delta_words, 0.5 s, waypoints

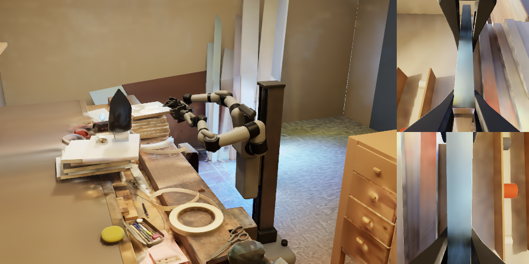R -223 712 2411, -64 0 -77, 0 -100 0, 19. L -171 712 2328, -77 0 64, 0 100 0, 19. Base. Camera 913, 0 34 94, 100 0 0

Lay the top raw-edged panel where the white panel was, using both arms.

R right 5 up 13 near 12 tipaway 0 close 19 L right 5 up 14 near 12 tipaway 0 close 19 B500500499
